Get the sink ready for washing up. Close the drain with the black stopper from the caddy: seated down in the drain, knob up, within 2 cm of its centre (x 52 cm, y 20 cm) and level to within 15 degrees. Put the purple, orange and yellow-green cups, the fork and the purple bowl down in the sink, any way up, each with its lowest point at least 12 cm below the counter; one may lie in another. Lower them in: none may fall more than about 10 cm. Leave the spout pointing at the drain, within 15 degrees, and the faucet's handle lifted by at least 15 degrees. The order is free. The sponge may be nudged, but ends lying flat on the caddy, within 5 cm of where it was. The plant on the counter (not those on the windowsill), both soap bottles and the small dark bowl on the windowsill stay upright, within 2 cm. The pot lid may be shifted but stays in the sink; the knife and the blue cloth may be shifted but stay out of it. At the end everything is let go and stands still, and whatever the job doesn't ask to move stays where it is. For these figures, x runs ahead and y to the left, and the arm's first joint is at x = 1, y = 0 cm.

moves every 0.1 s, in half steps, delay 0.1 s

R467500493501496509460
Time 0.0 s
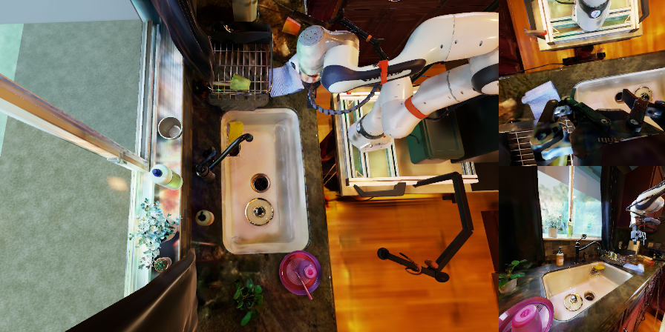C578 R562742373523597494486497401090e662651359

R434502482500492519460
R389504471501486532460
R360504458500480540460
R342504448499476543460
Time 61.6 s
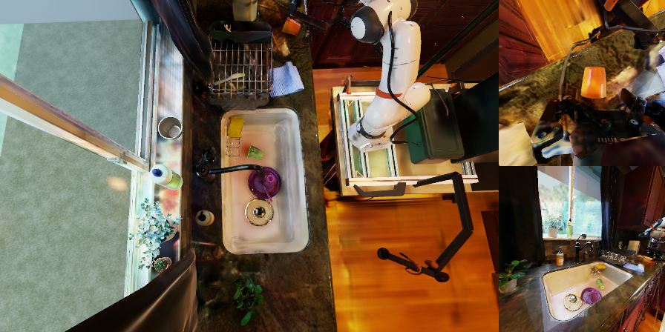C578 R555780510505599488461490408086e608681417

R498608485
R499600487
R499586487
R500576488
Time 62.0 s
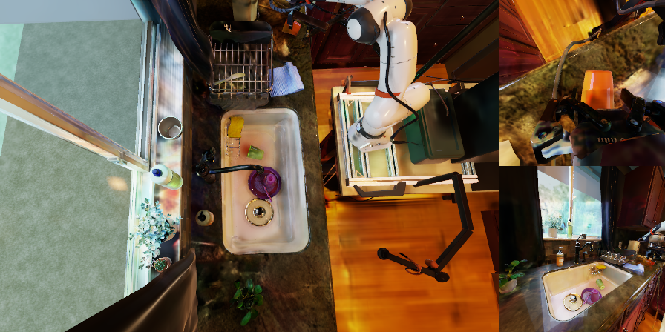C578 R555795508505599487461490409086e607685419

R499550491
R498528494
R497510495
R498502497
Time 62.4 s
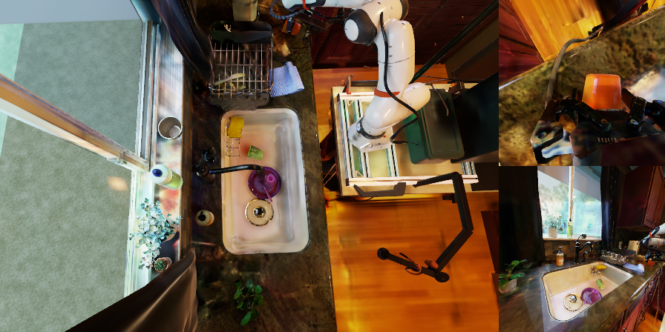C578 R556803507505599487461490409086e606687420

R498500494503502501460
R503500493502502499460
R505498492500502500460
R506494494500502500460
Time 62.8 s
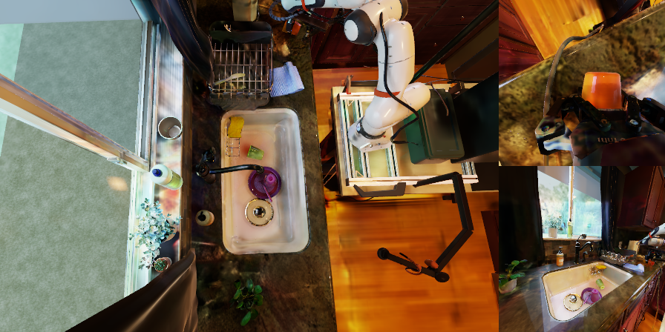C578 R555804507505599488460491409068e605687420

R505496497500500500460
R502496499500500500460
R499496498
R497498499
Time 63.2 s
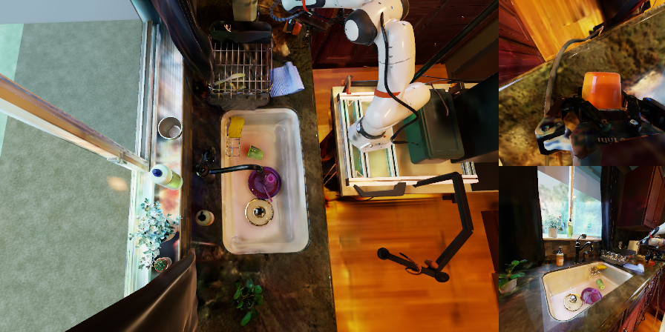C578 R556803507505599488460492409068e606686419

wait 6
R496470505
R495440508
R491408508
R486386509
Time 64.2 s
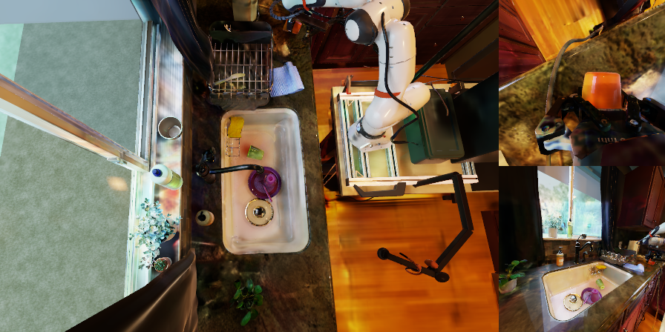C578 R555800507505599489459492409068e606685418

R461370494
R437364483
R411364468
R394366460
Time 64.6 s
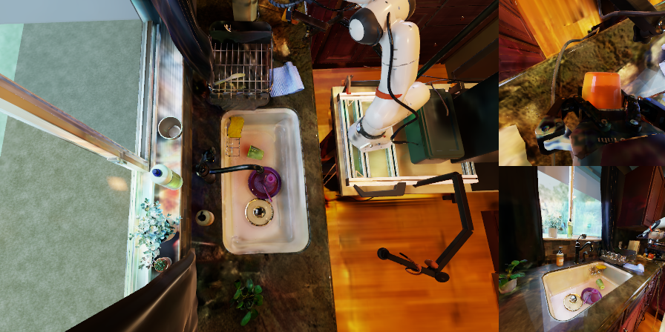C578 R550781506505599489460491409068e606680414

R385370457
R384372459
R388376455497498502490
R392380450495496503490
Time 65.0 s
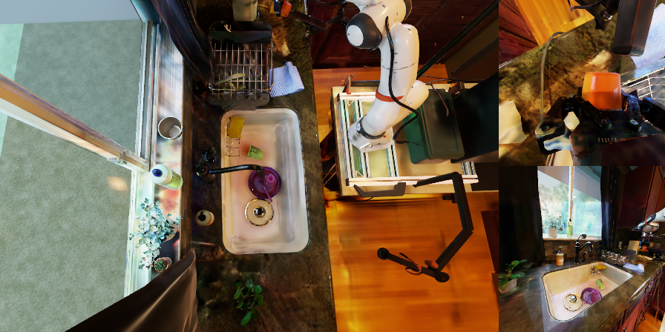C578 R533760497505599489461492408068e602677409

R421416420489478509490
R448450391484462512490
R481486361485458510490
R511502337487460506490
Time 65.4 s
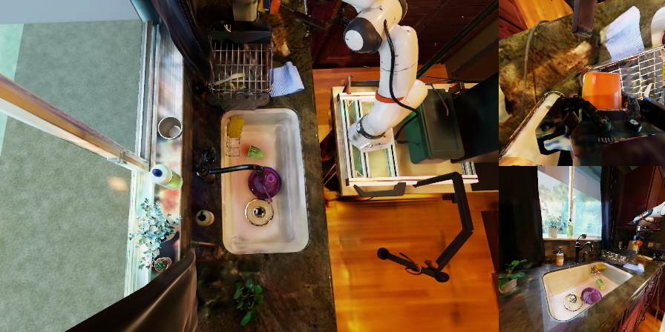C578 R519746484502599485472486405068e600675405

R527508322496470500490
R537510311504478495490
R541510306509486492490
R542512308512490490490
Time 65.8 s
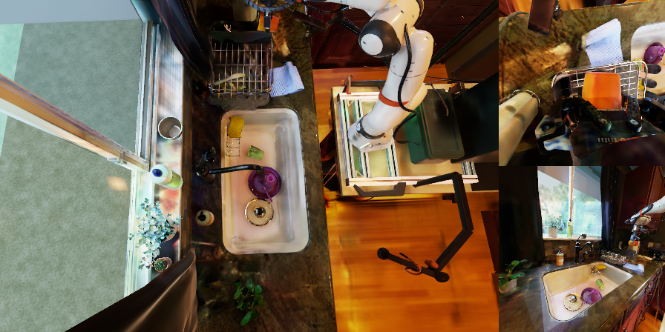C578 R518747459504598481487482403068e605664393

R543512314514492489490
R543514324518494487490
R541514332520494487490
R538514339522494486490
